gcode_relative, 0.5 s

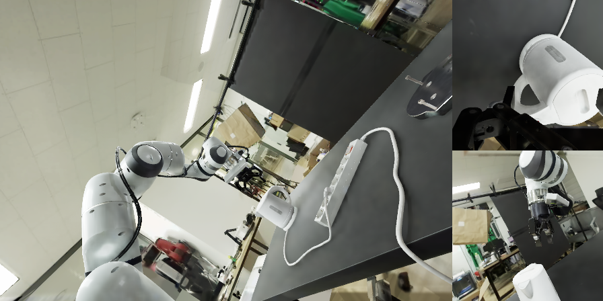R 709 244 230, 3 32 -95, -42 86 28, 88. Camera -77 -552 315, 75 65 13, 41 -29 -86

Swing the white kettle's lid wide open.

G91 G1 X0.3 Y59.1 Z-4.6 A2.0 B-1.5 C8.7 S88.3
